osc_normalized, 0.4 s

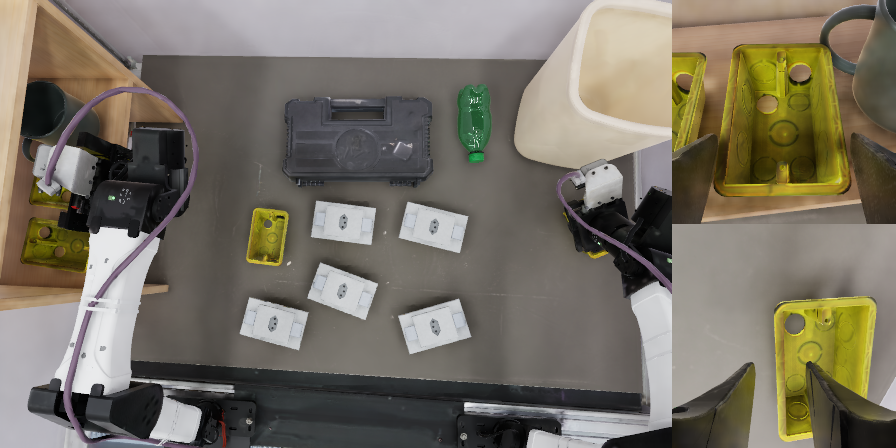R 423 -421 78, 53 4 -85, 40 -90 20, 35. L 426 444 263, 11 99 -13, 99 -11 1, 85. Camera 314 -1 861, 11 6 -99, 4 -100 -6

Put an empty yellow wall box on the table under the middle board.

[0.005, -0.019, -0.118, -0.001, 0.008, -0.008, 0.22, -0.037, -0.220, 0.044, 0.010, 0.013, -0.140, -0.90]
